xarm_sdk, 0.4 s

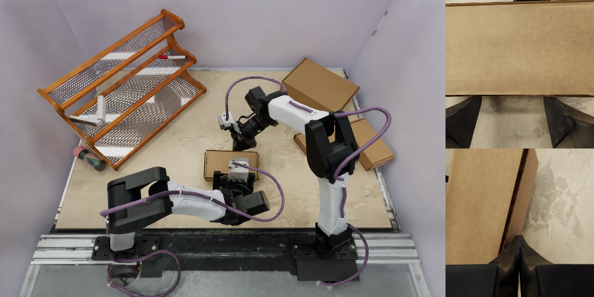R 321 -35 58, -28 70 -65, 96 22 -17, 0. L 214 -23 37, 89 0 -46, -3 -100 -6, 76. Camera -114 13 861, 48 -1 -88, 0 -100 1
right.set_servo_cartesian([320.9, -35.3, 58.1, -165.4, -47.5, 92.2])
right.set_gripper_position(0)
left.set_servo_cartesian([213.7, -23.1, 36.9, -173.0, -62.2, -7.7])
left.set_gripper_position(744)

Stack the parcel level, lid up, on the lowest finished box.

right.set_servo_cartesian([327.9, -78.2, 56.4, -164.3, -47.5, 83.8])
left.set_servo_cartesian([227.3, -59.6, 65.7, -179.2, -64.0, -7.8])
